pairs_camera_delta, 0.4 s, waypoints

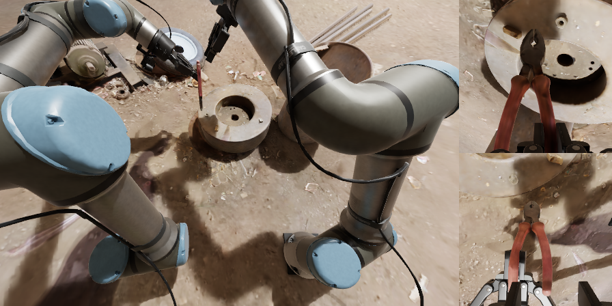R -72 -331 563, -54 66 52, 20 70 -69, 52. L -128 -298 640, 70 43 57, -16 -68 72, 14. Camera 747, -2 -43 -90

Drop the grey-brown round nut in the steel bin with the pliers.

R: position x=-23 y=+14 z=+9 rotation rx=-4.0 ry=+0.2 rz=-1.0 grip=-26 | L: position x=+0 y=+0 z=+0 grip=-14
